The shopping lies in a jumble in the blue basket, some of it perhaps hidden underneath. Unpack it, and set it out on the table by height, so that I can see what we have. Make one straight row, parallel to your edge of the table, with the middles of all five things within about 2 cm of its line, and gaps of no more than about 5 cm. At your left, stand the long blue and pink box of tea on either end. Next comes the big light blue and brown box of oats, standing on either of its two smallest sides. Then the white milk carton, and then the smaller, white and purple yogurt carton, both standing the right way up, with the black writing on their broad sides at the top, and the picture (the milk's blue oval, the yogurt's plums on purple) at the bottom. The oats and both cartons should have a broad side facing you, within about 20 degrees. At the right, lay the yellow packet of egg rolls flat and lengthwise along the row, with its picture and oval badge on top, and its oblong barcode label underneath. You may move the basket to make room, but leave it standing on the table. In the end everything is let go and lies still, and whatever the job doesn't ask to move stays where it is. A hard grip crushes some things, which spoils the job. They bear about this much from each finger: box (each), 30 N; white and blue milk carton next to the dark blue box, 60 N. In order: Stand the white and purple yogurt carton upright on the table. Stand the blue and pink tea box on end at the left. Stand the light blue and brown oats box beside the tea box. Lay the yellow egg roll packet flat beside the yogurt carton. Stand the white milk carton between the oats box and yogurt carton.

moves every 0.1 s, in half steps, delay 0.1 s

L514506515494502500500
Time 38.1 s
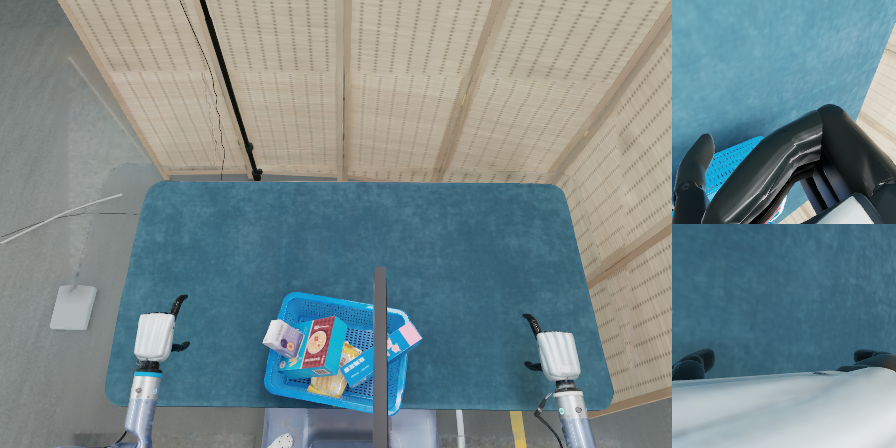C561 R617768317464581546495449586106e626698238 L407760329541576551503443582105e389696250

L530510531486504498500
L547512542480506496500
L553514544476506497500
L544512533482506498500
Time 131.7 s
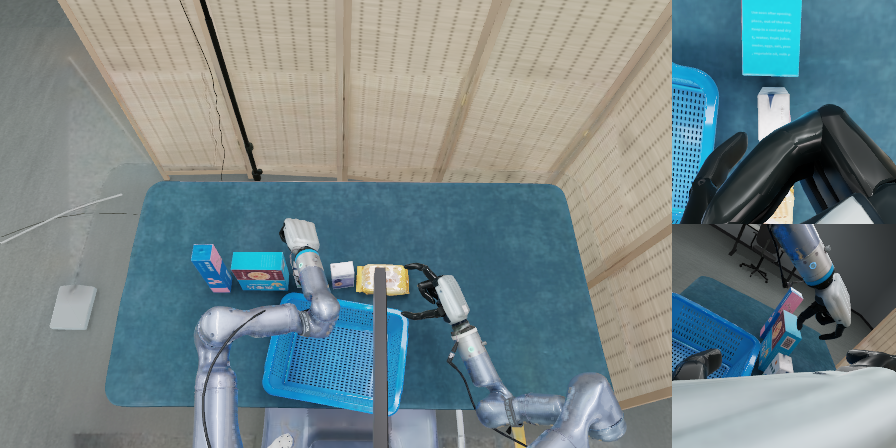C561 R540738339402513515506449586097e615706270 L474753376489599505499495600056e446688305

L490458505502500492500
L495484503
hold
hold
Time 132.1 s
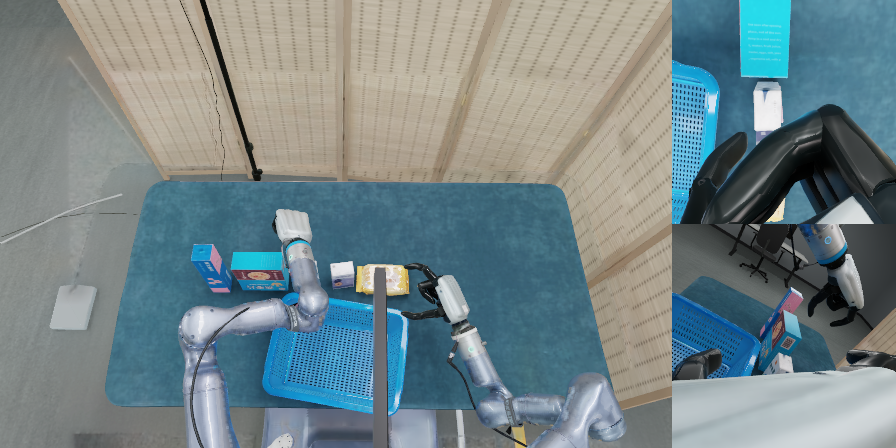C561 R540738339402513515506449586097e615706270 L473748377492599506498494600056e441684304

hold
hold
hold
hold
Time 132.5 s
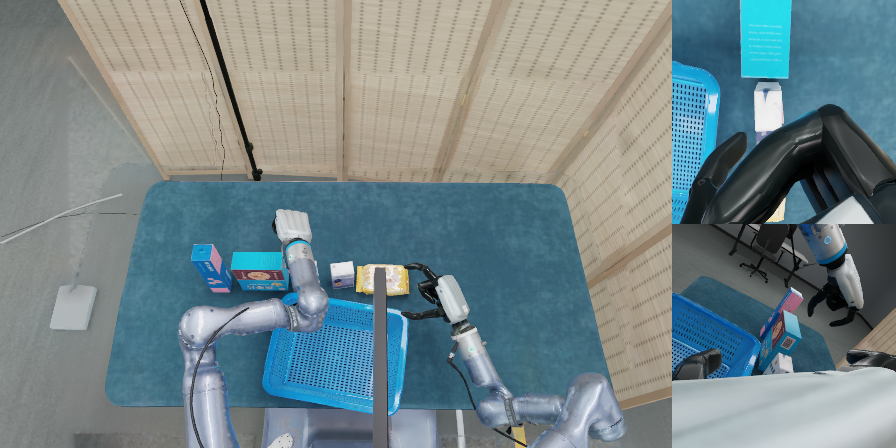C561 R540738339402513515506449586097e615706270 L473748377492599506498494600056e441684304

hold
hold
hold
hold
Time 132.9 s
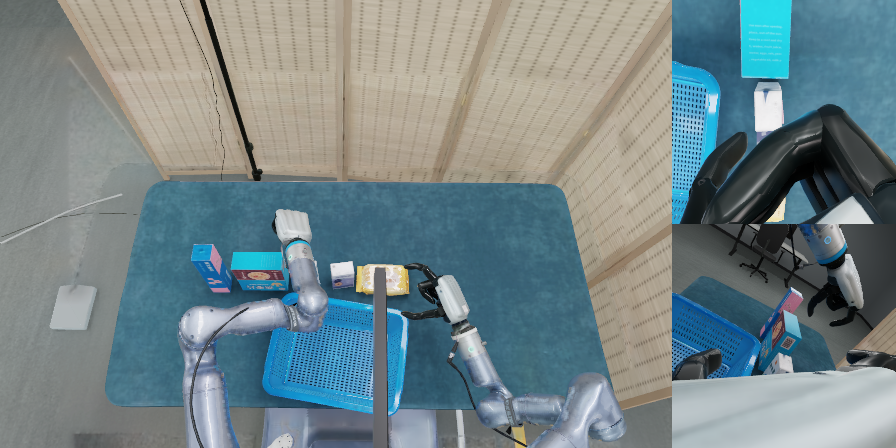C561 R540738339402513515506449586097e615706270 L473748377492599506499494600056e441684304

hold
hold
hold
hold
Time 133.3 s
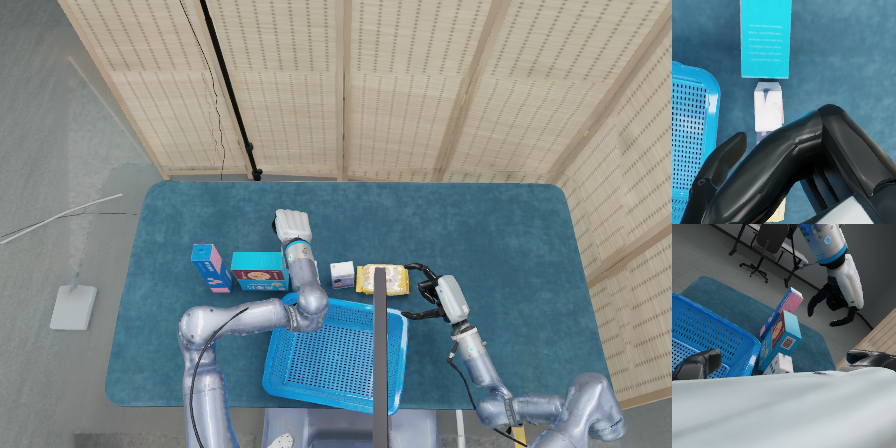C561 R540738339402513515506449586097e615706270 L473748377492599506499494600056e441684304

done
